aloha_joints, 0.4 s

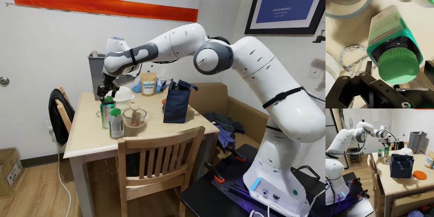R joints 23 49 -3 -63 2 129 -1, 783 307 181, 27 10 -96, -36 93 -1, 80. Camera -55 644 537, 67 -62 -42, -66 -75 7
[0.409, 0.853, -0.051, -1.104, 0.026, 2.252, -0.018, 0.91]

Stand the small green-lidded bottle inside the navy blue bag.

[0.409, 0.858, -0.051, -1.092, 0.027, 2.238, -0.017, 0.91]
